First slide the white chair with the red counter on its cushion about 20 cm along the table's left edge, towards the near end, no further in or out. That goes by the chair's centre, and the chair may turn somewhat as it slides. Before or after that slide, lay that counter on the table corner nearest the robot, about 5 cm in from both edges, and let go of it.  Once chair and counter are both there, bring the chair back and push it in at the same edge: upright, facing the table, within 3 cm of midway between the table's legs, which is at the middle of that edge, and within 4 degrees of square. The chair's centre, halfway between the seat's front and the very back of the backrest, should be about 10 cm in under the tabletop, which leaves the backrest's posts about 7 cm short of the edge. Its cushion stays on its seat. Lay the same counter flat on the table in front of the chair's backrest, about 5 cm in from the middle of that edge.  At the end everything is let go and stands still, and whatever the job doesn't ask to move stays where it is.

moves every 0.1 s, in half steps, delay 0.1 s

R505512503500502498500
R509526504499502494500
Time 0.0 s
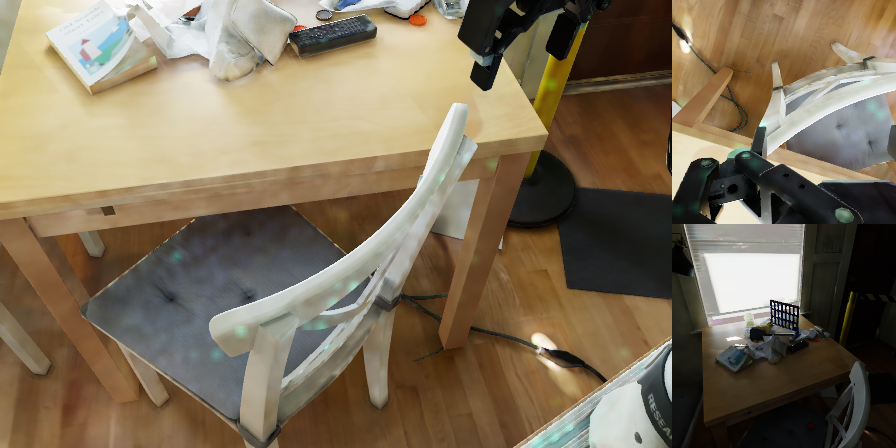C551 R541584362494600501415496447088e610504261

R523562509495506489500
R535594516494508483500
R547632525492510477500
R554658528492510475500
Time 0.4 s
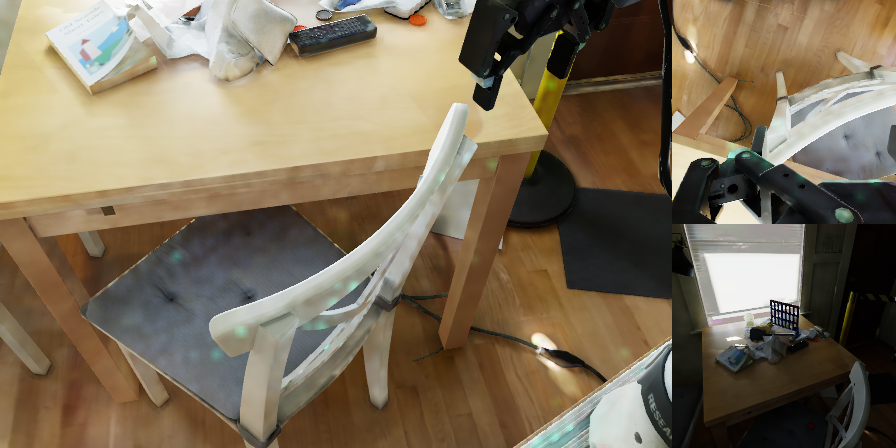C551 R544592362498600498414498448088e607501264

R556672527490508476500
R554678526488506476500
R551676522487502483500
R544674520486498487500
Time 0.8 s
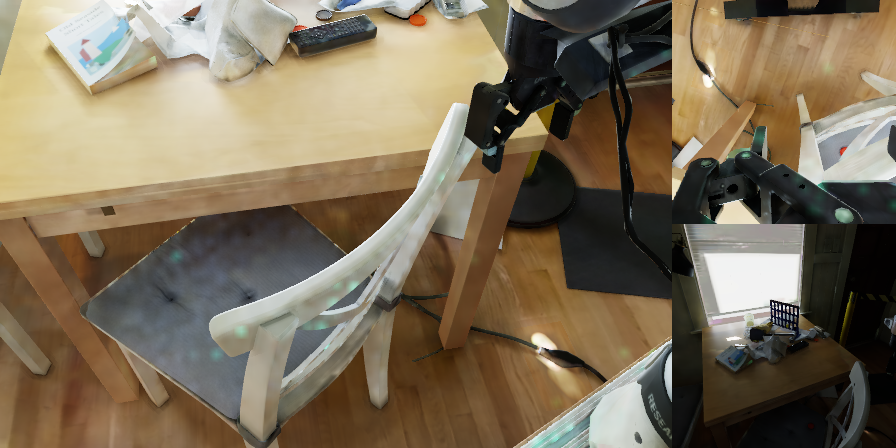C551 R552615365509599493413504451088e597493278

R539670517484492494500
R534668514484488500500
R530664513483480508500
R528662514483476516500
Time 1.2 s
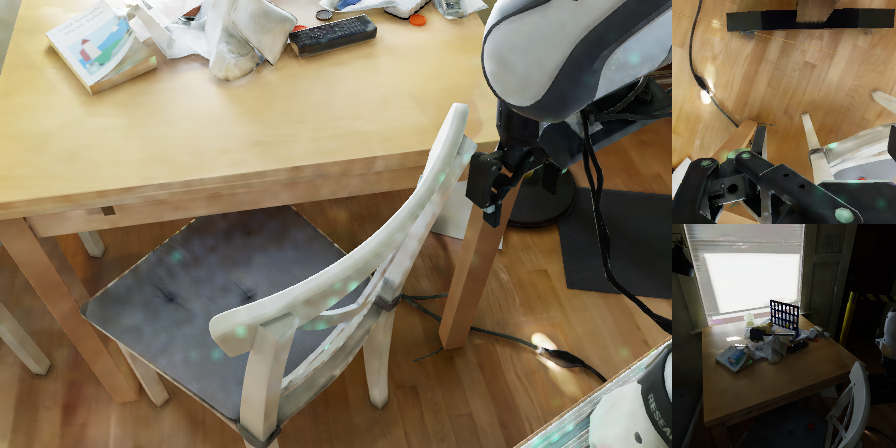C551 R557642366511598486416502446088e583489306

R518660514484466529500
R511660518485460539500
R500652525490452550500e500598723
R488648526495446561500e570620724
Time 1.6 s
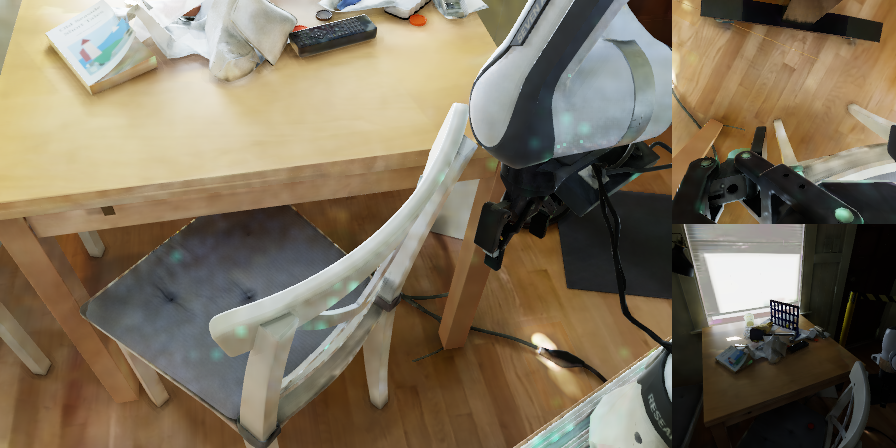C551 R559662366499598480426486434088e577495332

R475638531501442572500e644634707
R464626536508440581500e702650683
R452610549515442587500e742664644
R445598559522444589500e758674601
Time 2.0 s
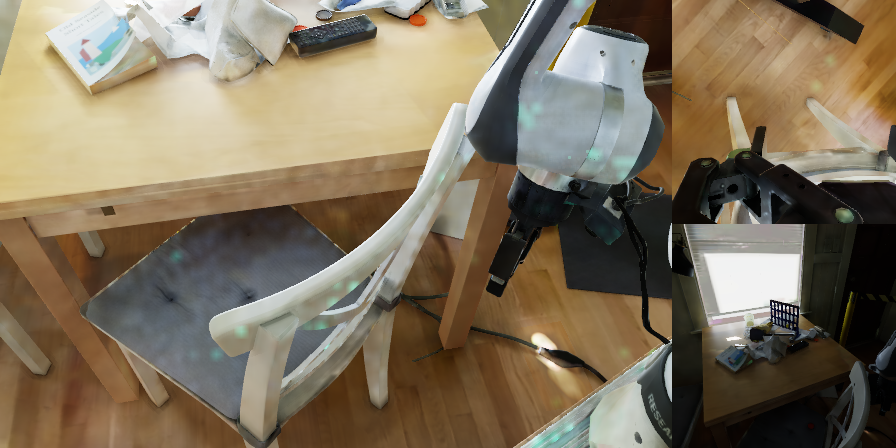C551 R558677367477594475455466417088e591510354

R440582573530450589500e752682559
R437570579535456584500
R431556581541462581500
R428546582544462578500
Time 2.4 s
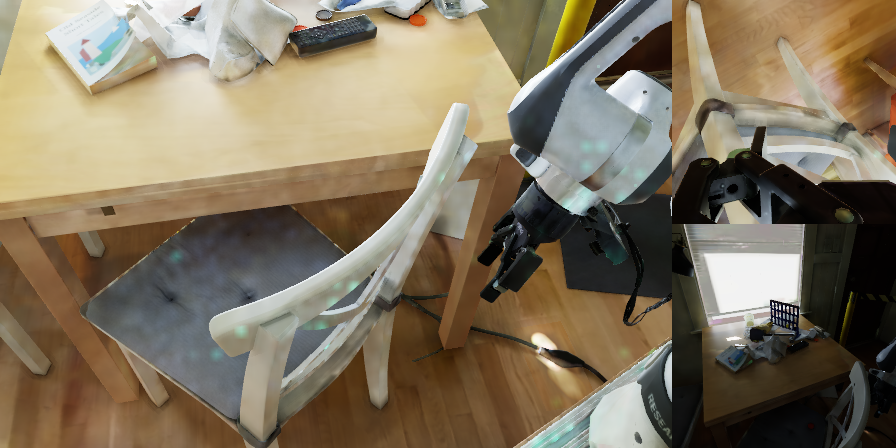C551 R553687374449583477487466407088e619529362

R423536587548466577500
R424532591551470574500
R414532593553474571500
R408532593554478569500
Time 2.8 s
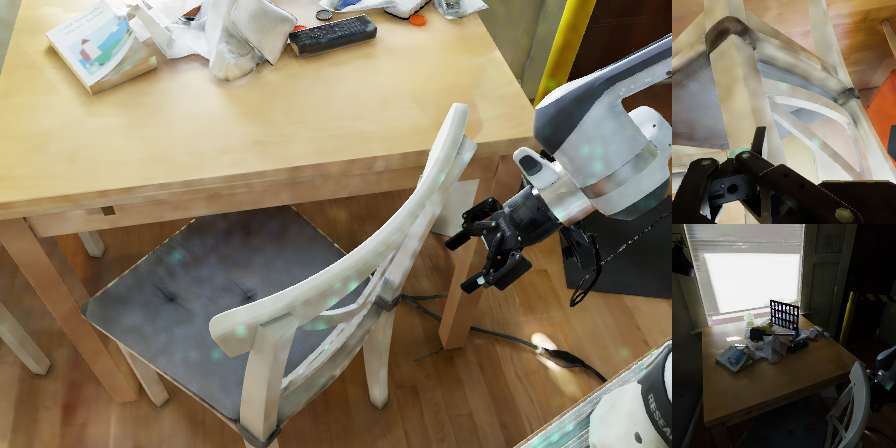C551 R544692384427565482514488402088e639553358

R407534573543486555500
R408534554530492540500
R419532530518496524500
R430528515512496514500
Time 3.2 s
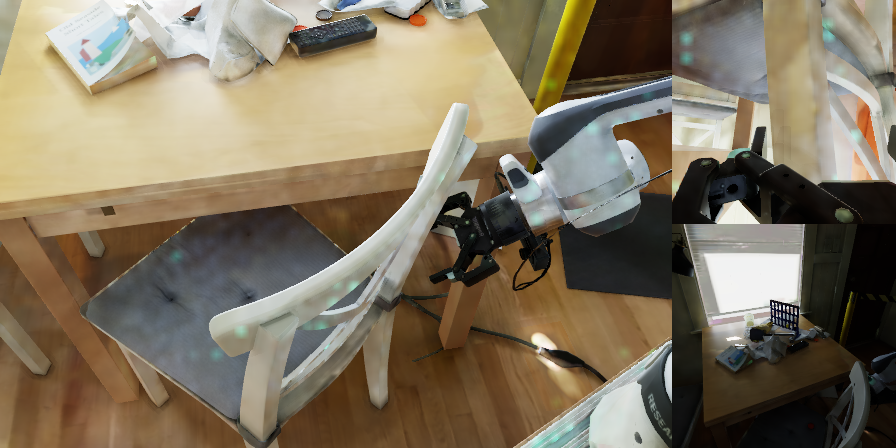C551 R532697393413548487521511403088e645576354

R449522509508496506500
R463518507507498502500
R480512509506498499500
R490508509506498499500e488502511
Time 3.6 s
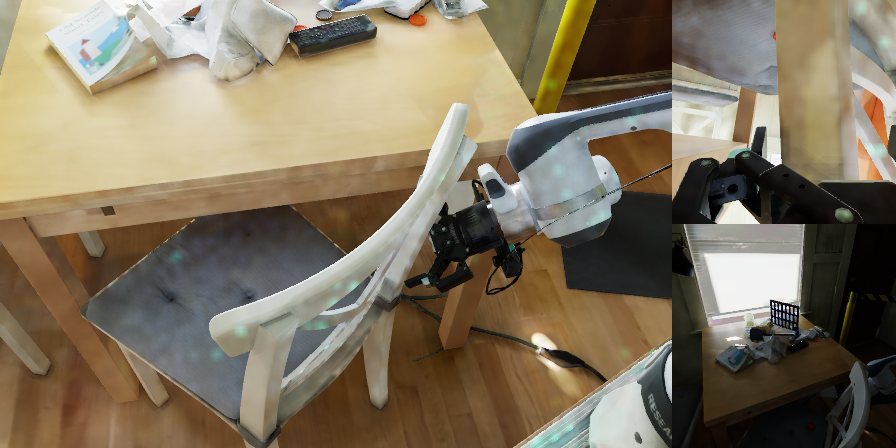C551 R523700393411544487521514403088e643585355

R498504509506498499500
R502502508506498499500
R501502506
R500500506
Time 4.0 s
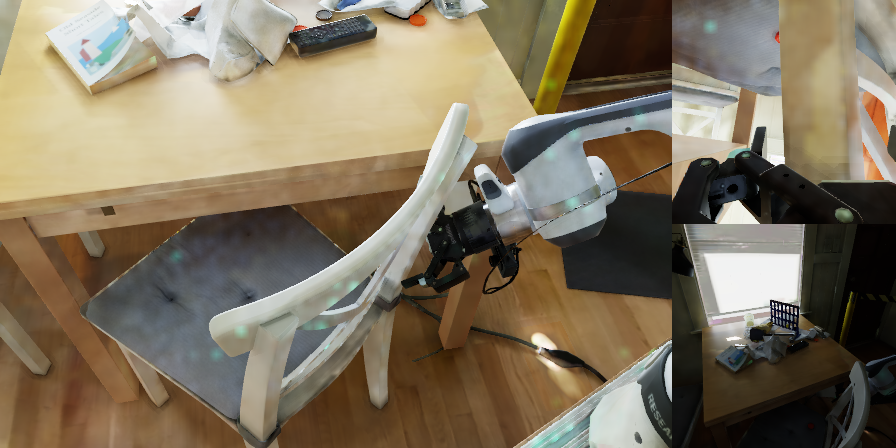C551 R523701394411544487521515403088e642585356

R499500504
hold
hold
hold
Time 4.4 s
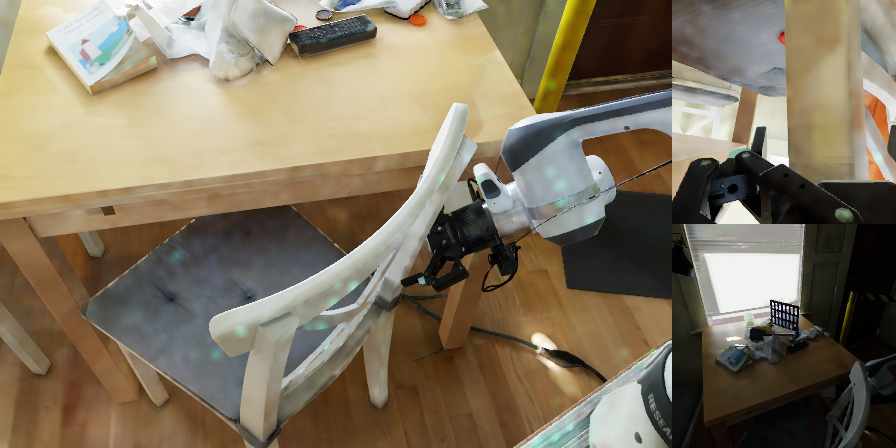C551 R522701395411545487522516404088e642585357

hold
R504498499
R504498499
R504498499
R504498499
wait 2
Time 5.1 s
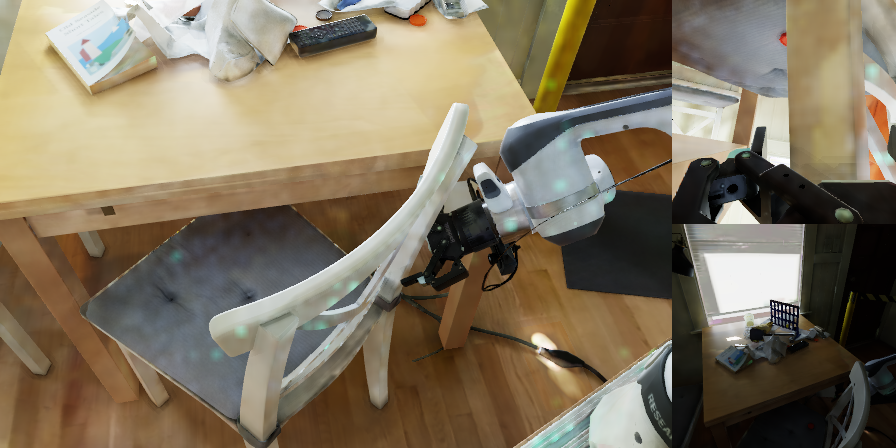C551 R522701395412545488522516404088e642585357

hold
R499498496
R499498496
R499498496
R499498496
R499498496
R499498496
R499498496
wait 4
R502500500500500500460
R502498500500500500460
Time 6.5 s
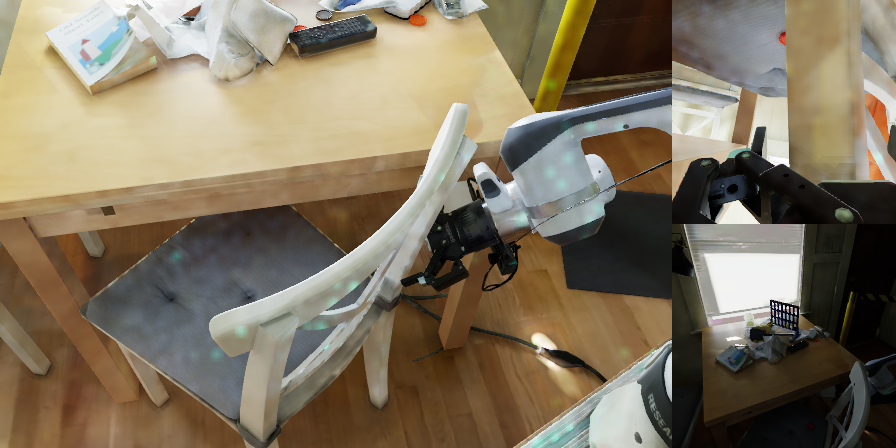C551 R522701395412545487522516404087e642585357

R502498500500500500460
R501498498500500500460
R500498498500500500460
R500500494498500500460
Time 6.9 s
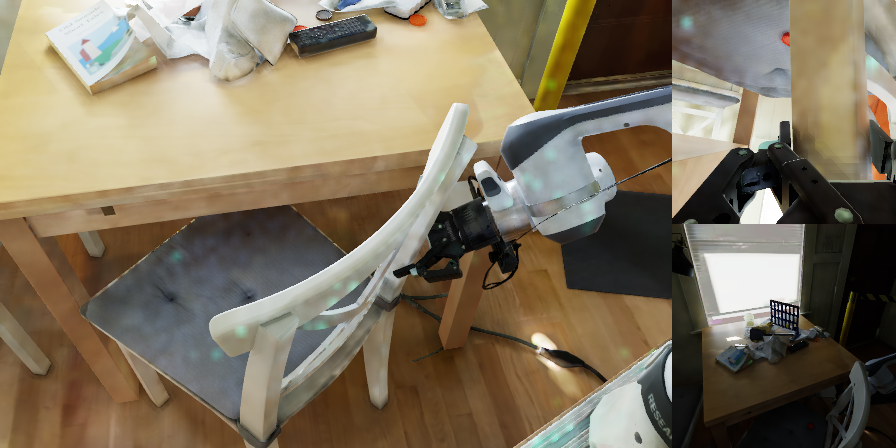C551 R523700395412545488522517404056e642585357

R500500494498500500460
R500500494498500500460
R500500494
R500500494
R500500494
R500500494
R500478494
R500474494
R500470494
R500470494
R500470494
R499470494
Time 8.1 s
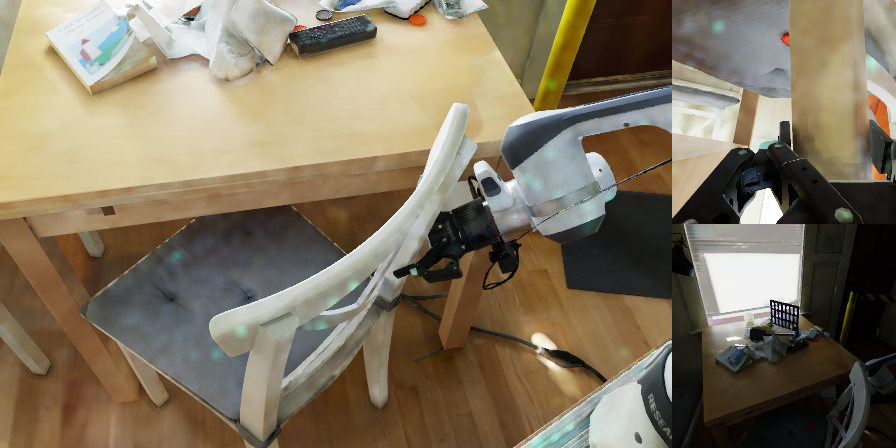C551 R523700395412545488522517404056e642584357

R503464495
R507458496
R520450499498502500490
R533440502
R549444506500506502490
R564446515500508502490
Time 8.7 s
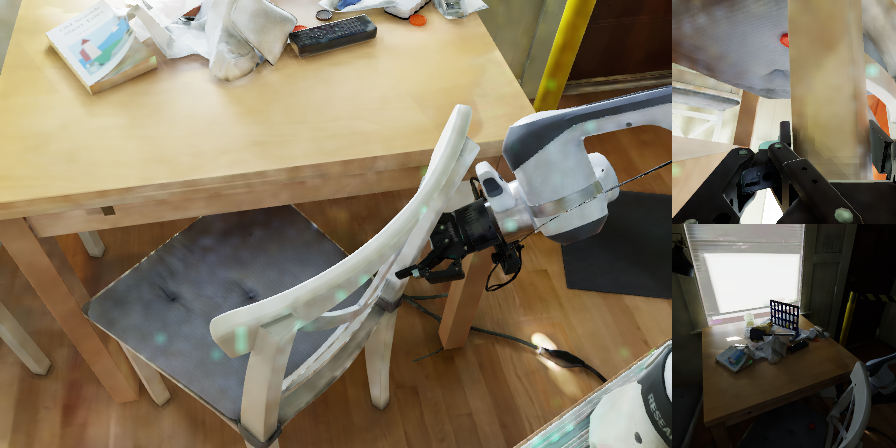C551 R524700394412546488521515403056e643583356

R576446522503508503490
R581444529503510503490
R587442536503508503490
R595440542505508503490e546440452
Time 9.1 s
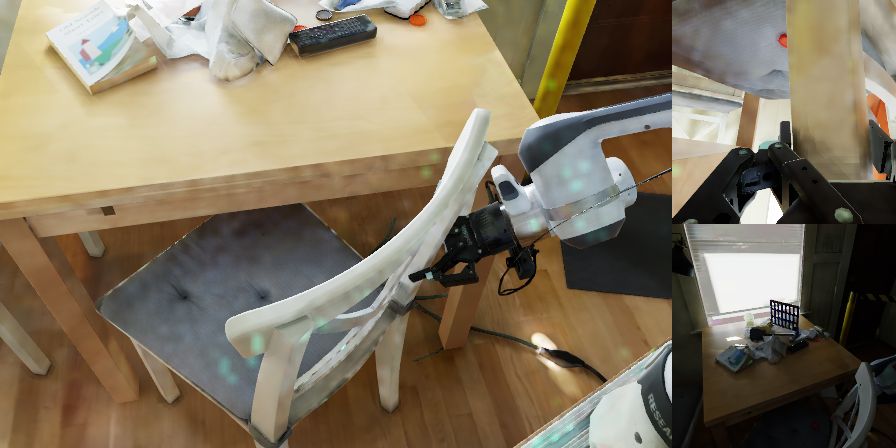C551 R529700393412546490519514403056e645582354

R612436546505508503490
R628436551505508503490e553432439
R626434551505508503490
R623442554505508503490
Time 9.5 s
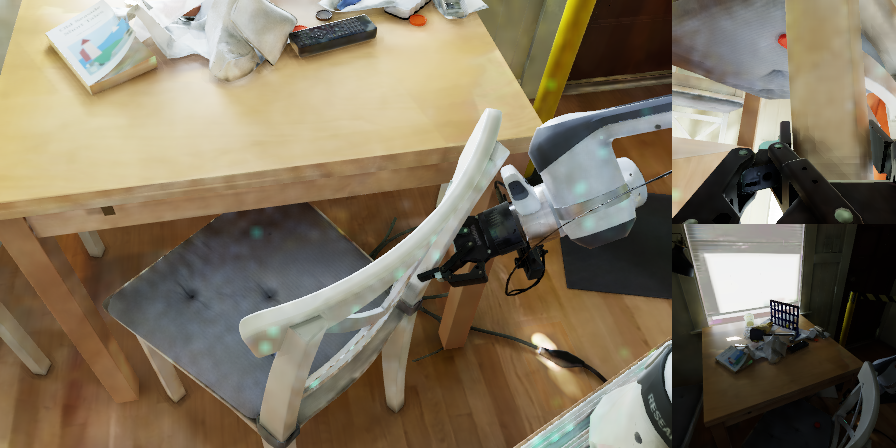C551 R534700393412546490518513403056e647580352

R624438560507506502490e546438443
R624438560507506502490
R622444560507506502490
R605452558505506503490
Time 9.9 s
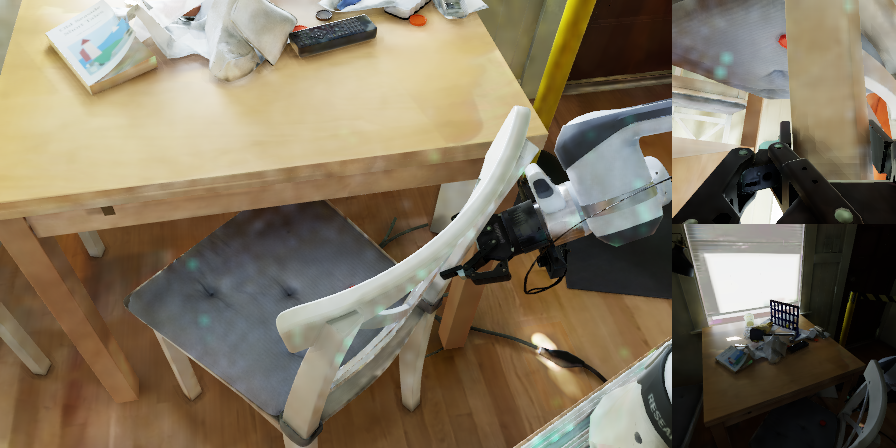C551 R543700394412546491517513402056e650578348

R604448563507504504490e530462455
R622448567507504504490e533460451
R627452565507506502490
R619452563507506502490
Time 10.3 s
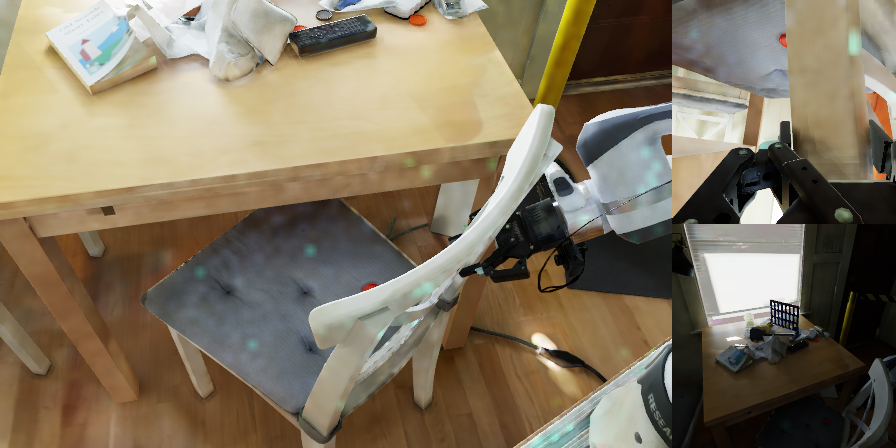C551 R553699396411545491517513402056e653576345

R607456564507506502490
R596456563507504502490
R585454561507504502490
R578452559507504502490
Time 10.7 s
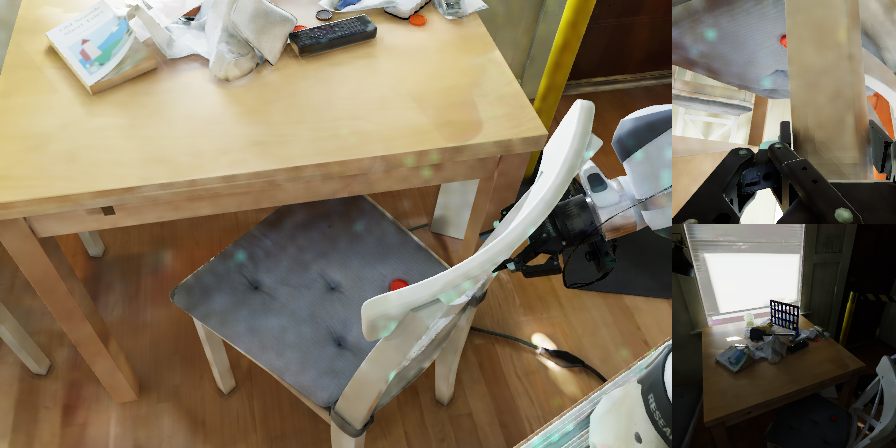C551 R563699398411546492516513402056e655574341

R574450558507504502490
R563452556507504502490
R561454555507506502490e516486471
R559456553507506502490e516490471
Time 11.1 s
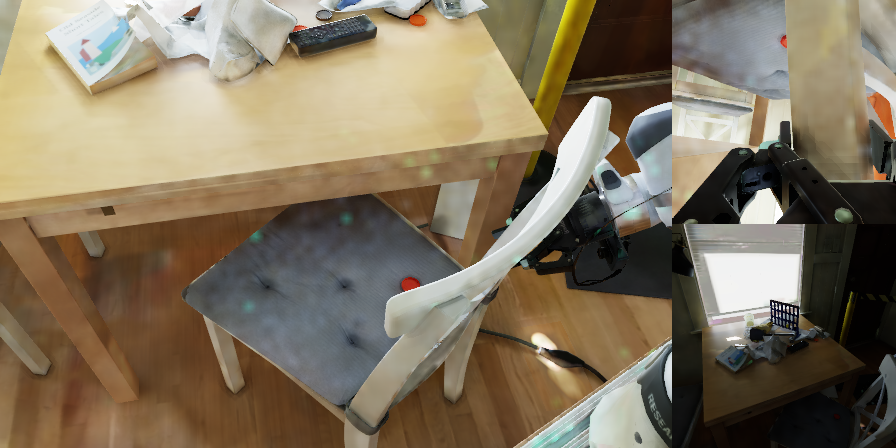C551 R569699399412546492516513402056e655573340

R559458553507506502490
R559462555507506502490
R557460554505504503490
R555466554505504503490
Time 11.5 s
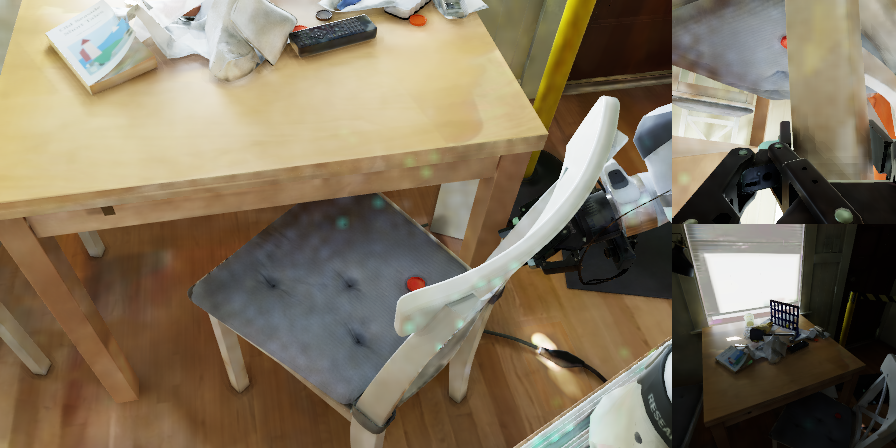C551 R571699399412546492516513402056e656573339

R555468554505506503490
R550468553505506503490
R545472551507506502490
R542476552507506502490
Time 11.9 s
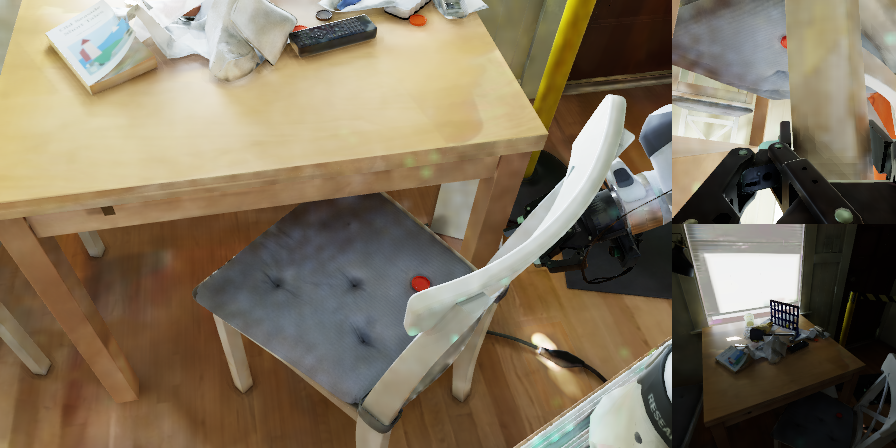C551 R573699400412546492516513402056e656573339

R541474550507506502490
R500500500500500500490
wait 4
Re500500500
Re500500500
hold
R500500500500500500522
R500500500500500500522
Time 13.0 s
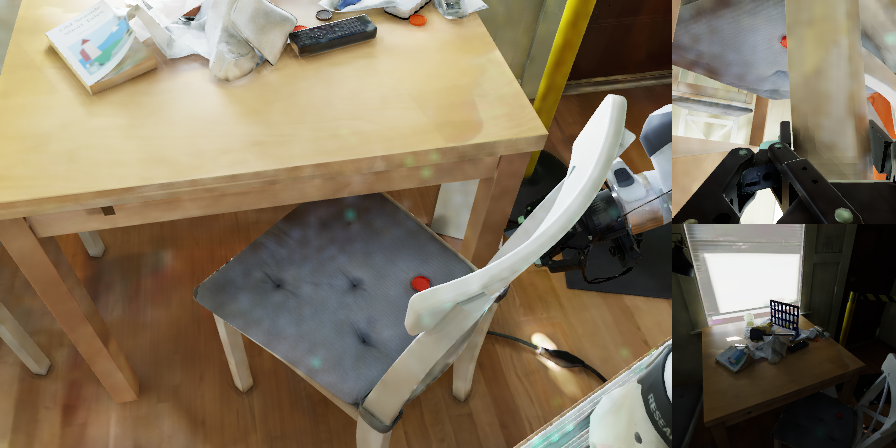C551 R573699400412546492516513402056e656573339

R500500500500500500522
R503502503502500500514
R506502509501500498505
R505504511
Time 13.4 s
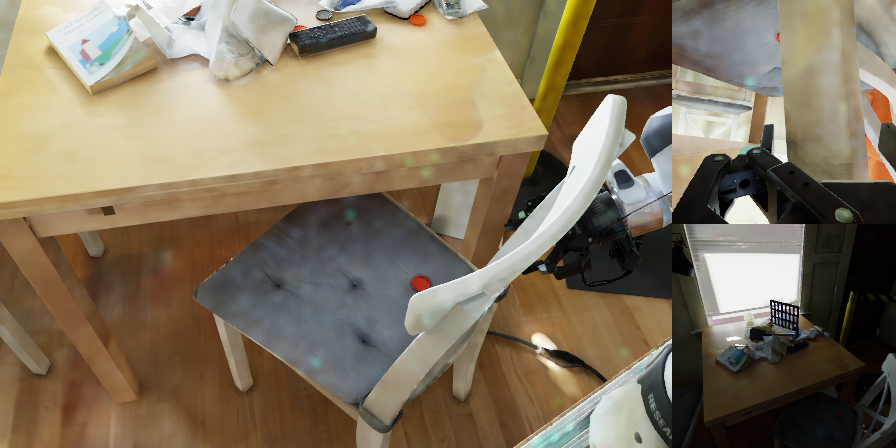C551 R573699399411545491516512402078e656573339

R505504511
R502504510
R500504510
R500504510
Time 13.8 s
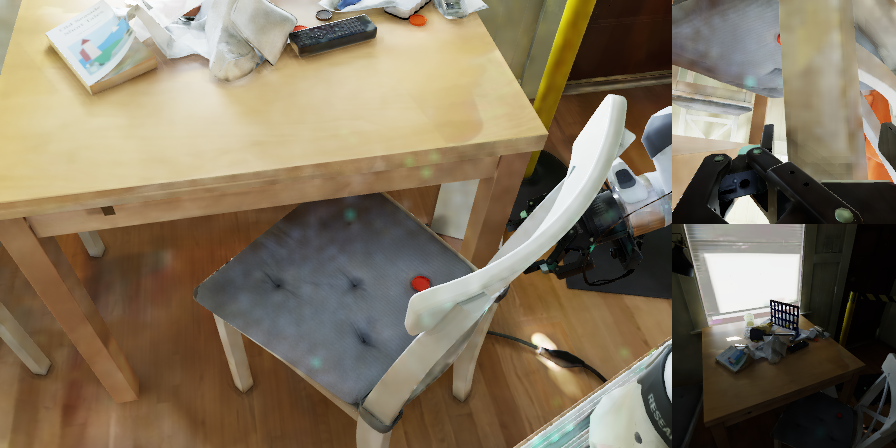C551 R573699399411545491516512402078e656573339

R500504508
R498504509
R506498507
R514494505
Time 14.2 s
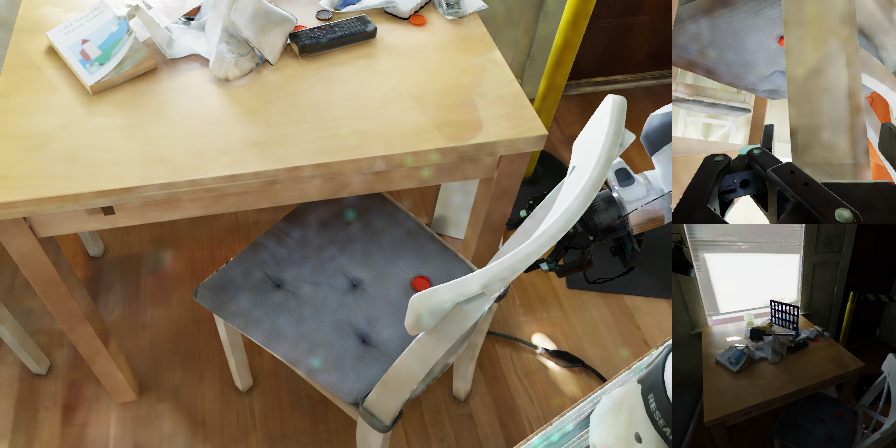C551 R573699400412546491517513402078e656573339

R536478505503500497500
R555464505504498493500
R571430511512492472500
R580402513519484454500
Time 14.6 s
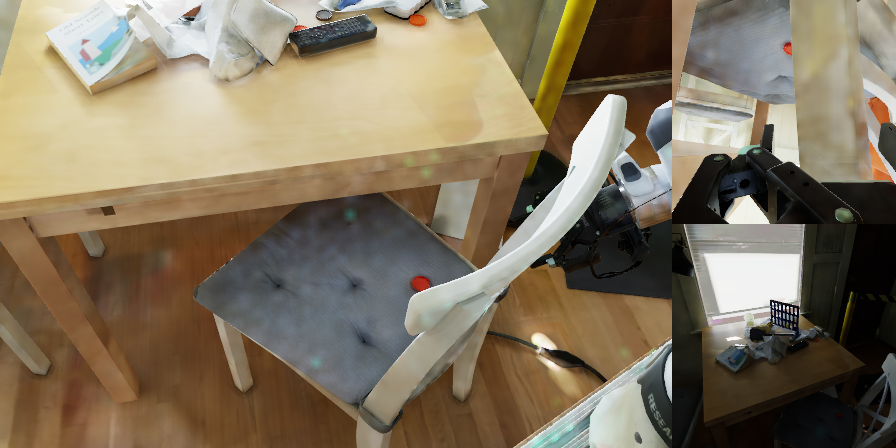C551 R578698402413549492517514403078e656569339

R570378518523476437500e457290500
R557364515523470426500
R538364513521468425500
R526372514517468426500
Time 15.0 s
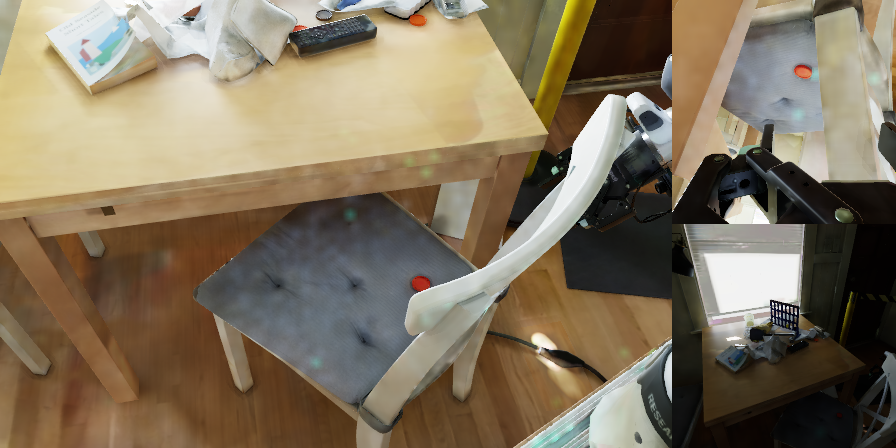C551 R588683411431572492532521407078e651548340

R516384517514470433500
R512392524514472439500
R509398529513476445500
R506402533512478450500
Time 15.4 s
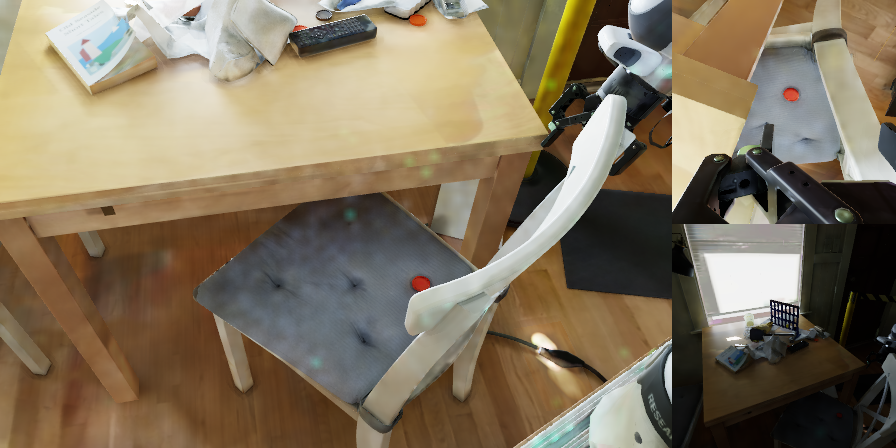C551 R588664418461592490555514418078e631520345

R496402534513480452500
R488402534512480450500
R467402518515480443500
R454402505519482436500
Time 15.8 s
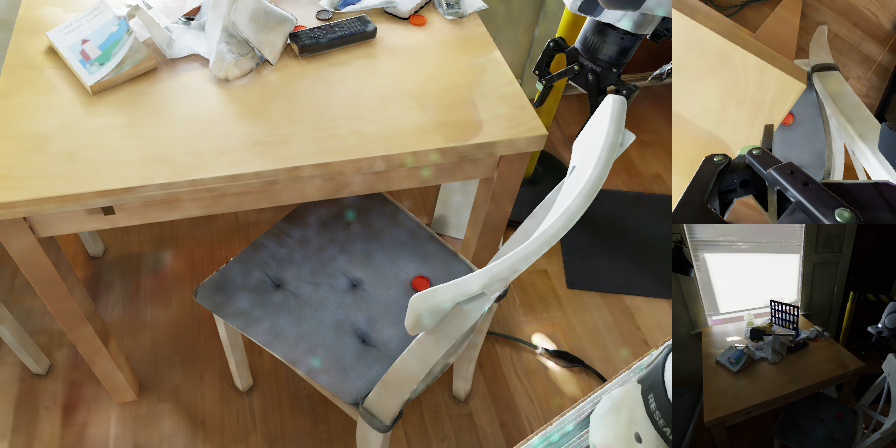C551 R584651426482598494566508425078e615509345

R442432465526488430500
R464460453523496445500
R464484431526502448500
R484496442522504466500
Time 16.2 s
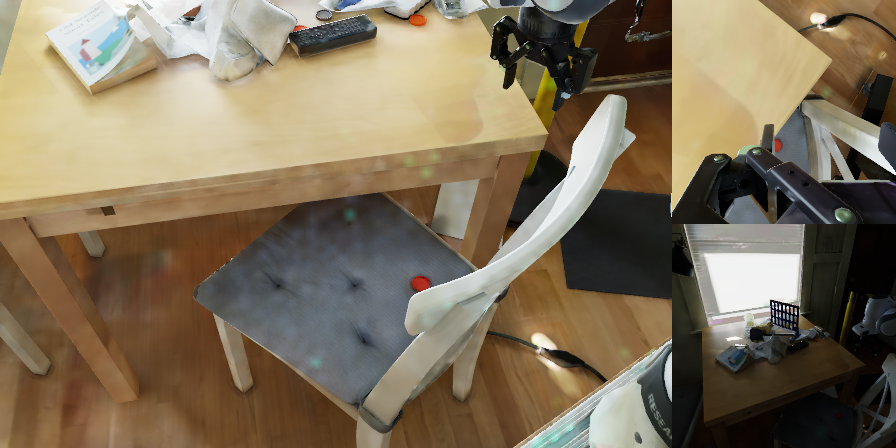C551 R572641424517598506573492432078e595499340

R485534440525508469500
R490542451520508481500
R484574442521510478500
R486568452515510486500
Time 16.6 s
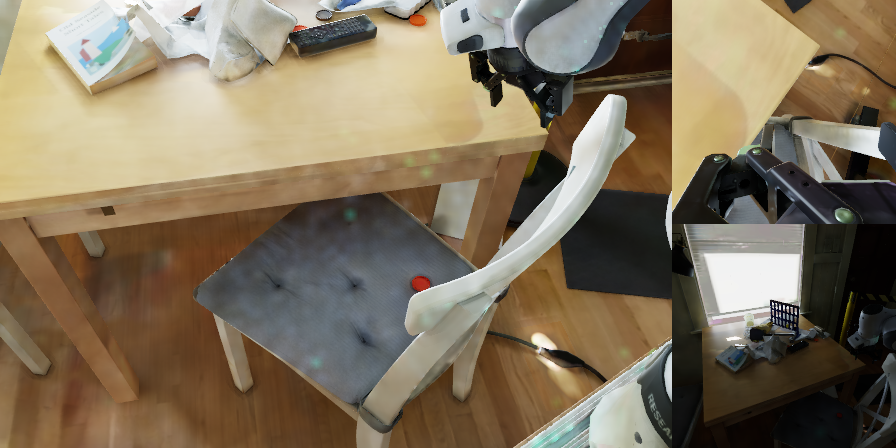C551 R568644418531593517571489430078e587497339

R485598454513510486500
R486622462512512489500
R490640469512512491500
R488652476509512494500e477600625
